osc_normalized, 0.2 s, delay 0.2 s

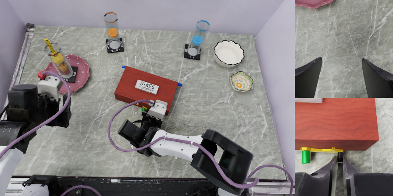R 293 -57 25, 85 -29 -43, -31 -95 3, 9. L 252 283 155, 63 -12 -76, -18 -98 0, 69. Camera 11 12 851, 40 -4 -92, 1 -100 5

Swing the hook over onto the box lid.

[0.005, 0.037, 0.055, -0.006, 0.002, 0.007, 0.87, 0.000, 0.000, 0.000, 0.000, 0.000, 0.000, -0.57]
